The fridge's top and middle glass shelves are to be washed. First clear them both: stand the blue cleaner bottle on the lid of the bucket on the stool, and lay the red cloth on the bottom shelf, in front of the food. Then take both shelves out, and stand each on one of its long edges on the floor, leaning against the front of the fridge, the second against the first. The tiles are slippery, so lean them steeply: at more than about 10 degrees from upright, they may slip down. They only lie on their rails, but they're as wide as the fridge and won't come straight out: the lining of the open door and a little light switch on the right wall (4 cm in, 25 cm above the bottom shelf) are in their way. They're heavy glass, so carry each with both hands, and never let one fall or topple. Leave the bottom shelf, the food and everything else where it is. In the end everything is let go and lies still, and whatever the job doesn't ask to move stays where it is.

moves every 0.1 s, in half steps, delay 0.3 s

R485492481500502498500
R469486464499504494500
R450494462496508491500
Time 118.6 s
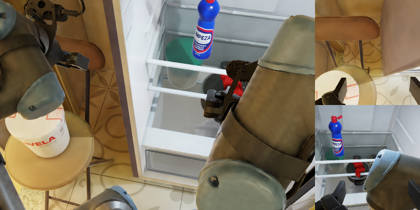C557 R547614331533556576594488468088 L447652381510588547598501479087

R441510477493510487500
R443540511487514489500
R449560537485514489500
R461586569481516490500
R466596582479516491500
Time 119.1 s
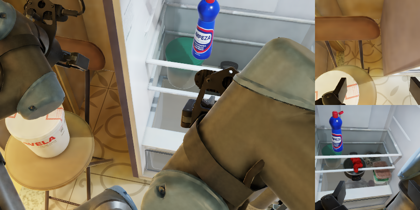C557 R537615325541557571591480463088 L447652381510588547598501479087

R479606593480514494500
R487608593481510498500
R499612593482506500500
R508612593482504502500
R519614588485500506500
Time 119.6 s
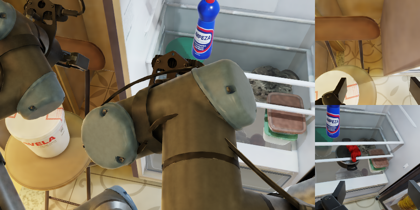C557 R530637344551565557585470457088 L447652381510588547598501479087

R526616584487496507500
R536618576488494511500
R541616570490492511500
R547612559493490514500 L524500490502498501500
R549608550497486513500 L551502480507496503500
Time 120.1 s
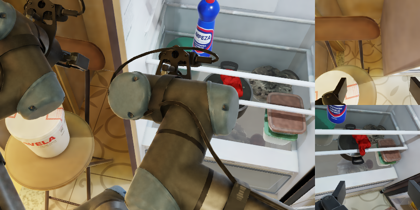C557 R534664364547574548587469462088 L447652381510588547598501479087

R554606539499484515500 L597504467513492503500
R557602532499484515500 L623508463517490502500
R559598523502484516500 L641508462520490499500
R559592517504482518500 L636508468522492497500
R558592511506482517500 L635508478524494496500
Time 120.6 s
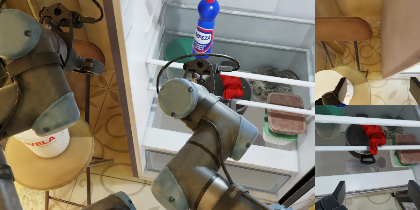C557 R545689375533580551594479472088 L462652376506584554599504484087

R557590507506482515500 L634510485523494494500
R556590503505482513500 L637512505525492494500
R556586501507482513500 L640512520527492494500
R549572499505486511500 L635514550528492496500
R538560497504488509500 L627514569528492497500
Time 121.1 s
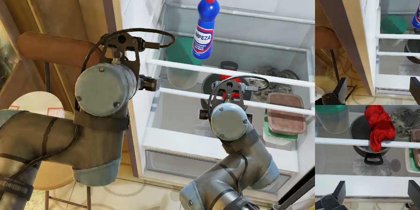C557 R558710378514580558599493486088 L493654372505572569600503491087

R526540496503492505500 L614514590526490498500
R519530495503494503500 L609510597528490497500
R510514498 L603510605526490498500
R506506499 L601510608526492498500
L582510596518494498500
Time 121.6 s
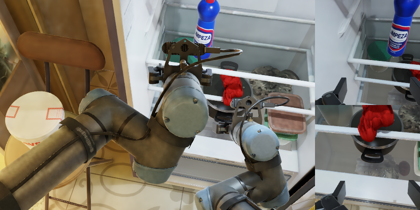C557 R566722377504579562600500494088 L522657388500555584600501499087

L564510581512496499500
L538504555
L524500542
L509498520
L505500511
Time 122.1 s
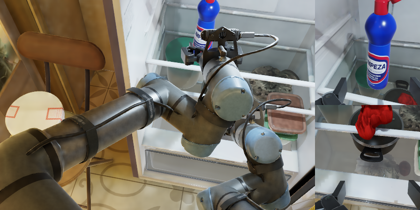C557 R566723377503579562600500495088 L539659409497543590600500503087

hold
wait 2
L498504519
L498508535
L495514565
L496516579
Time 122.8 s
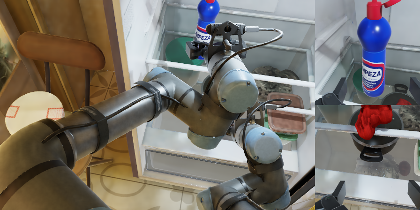C557 R567723377503579561600500495088 L541659412497543590600500503087

L495516581
L497516573
L498512554
L499508539
L500502516
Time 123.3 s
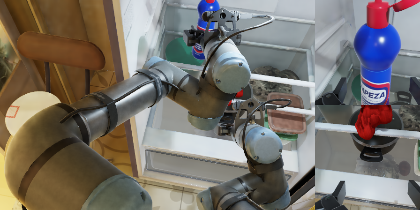C557 R567723377503579561600500495088 L540662428497543590600500503087

L499502506
hold
hold
hold
hold
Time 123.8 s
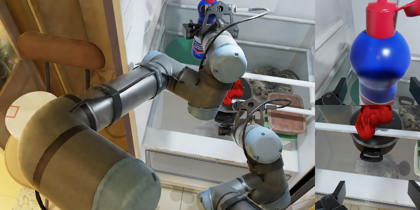C557 R567723377503579561600500495088 L539663433497542590600500503087

L500502500500500500460
L500502502500500500460
L500502502500500500460
L500500502500500500460
L500498502500500500460
L499498502500500500460
L498498500500500500460
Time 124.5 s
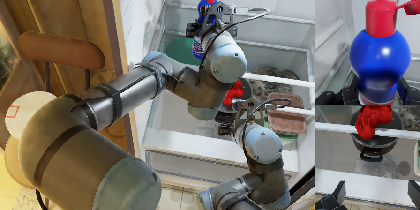C557 R567723377503579561600500495088 L539663433497543590600500503048

L498498500502500500460
hold
hold
hold
hold
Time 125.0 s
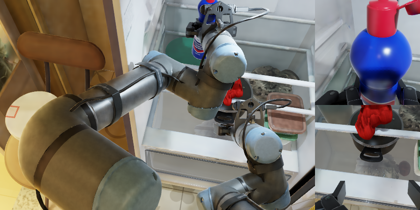C557 R567723377503579561600500495088 L539663433497542591600500503047

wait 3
L502484500
L502468500
L494450473500496500490
L481444445500494500490
R495494515504504499500 L459454403500488500490
R491486531508510500500 L442470384500486498490
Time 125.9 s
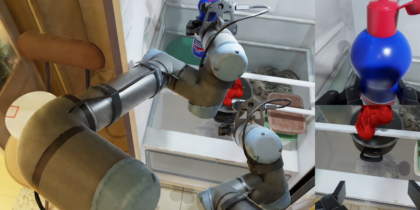C557 R567723377503579561600500495088 L539659432496542591600501504047

R485478559514516499500 L428486371500484498490
R485476575516520498500 L425490376500486500490
R489484575514516499500 L420496377500488500490
R494492563508512500500 L418498380502488500490
R498498542504506499500 L411502383502486500490
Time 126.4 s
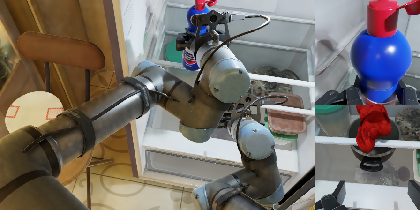C557 R565719386510574567599500486088 L526653407487543589599500515047

R501500531 L409504386500486500490
R501502514 L399506394500486500490
R499502506 L394508400500486500490
L380508419502484500490
L373506433501480498490
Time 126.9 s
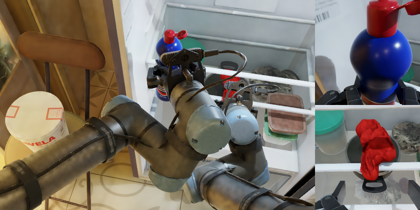C557 R564718396514571569598500480088 L505653380477542588597500525047

L360508465500476498490
L357508485498472500490
L354508508498470500490
L354506516500470500490
L354506526500468500490
